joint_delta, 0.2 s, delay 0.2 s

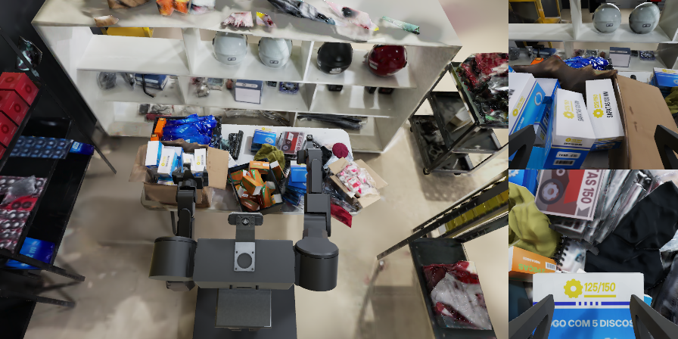R joints -37 12 3 -64 -12 3 74, 598 -284 226, 44 1 -90, 1 -100 0, 62. L joints 3 -6 2 121 5 2 -53, 441 241 366, 94 3 -34, 3 -100 -2, 99. Camera -174 -9 1439, 50 -1 -87, 2 -100 2

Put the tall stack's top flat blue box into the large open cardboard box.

R351489528803511528438499
